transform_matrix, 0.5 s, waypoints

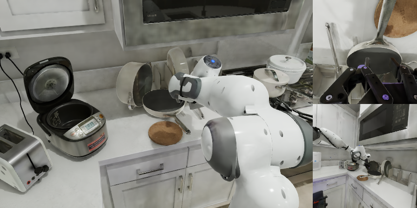R 663 -144 187, 52 3 -86, -6 100 -1, 40. Camera -153 253 810, 78 -24 -58, -30 -95 0
matrix: -0.853 -0.063 0.517 0.663 -0.057 0.998 0.028 -0.144 -0.518 -0.005 -0.855 0.187; gripper: 0.040

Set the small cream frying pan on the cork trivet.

matrix: -0.827 0.131 0.546 0.676 0.460 0.715 0.526 -0.169 -0.322 0.687 -0.652 0.141; gripper: 0.039
